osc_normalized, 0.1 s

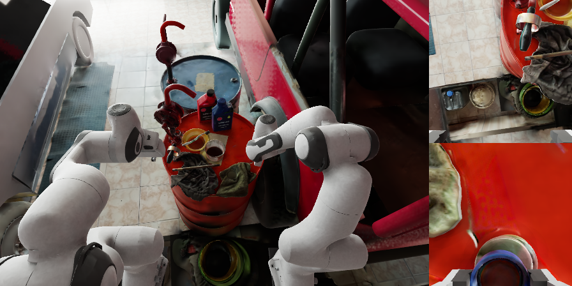R 515 -206 52, -1 -1 -100, 99 -15 0, 40. L 330 314 297, -1 0 -100, 1 -100 0, 78. Camera -144 34 1101, 57 -1 -82, 1 -100 2

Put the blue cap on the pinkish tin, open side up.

[0.000, 0.002, -0.006, 0.000, 0.003, 0.007, 1.00, 0.000, 0.000, 0.000, 0.000, 0.000, 0.000, -1.00]
